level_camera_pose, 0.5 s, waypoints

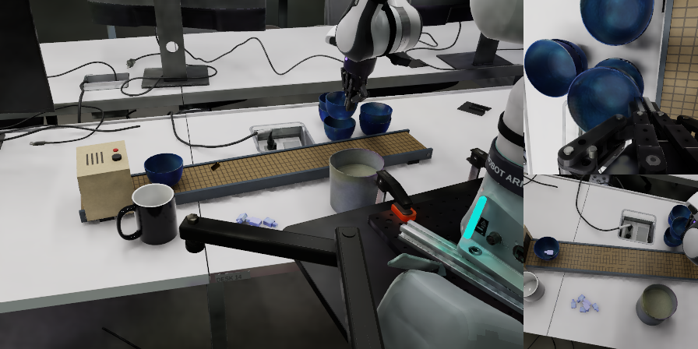R 223 549 1184, -7 97 21, 29 23 -93, 4. Camera 667, 0 54 84, 100 0 0
R556637546493597521529523407004

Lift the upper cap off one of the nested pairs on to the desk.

R579638505494598518530519406000
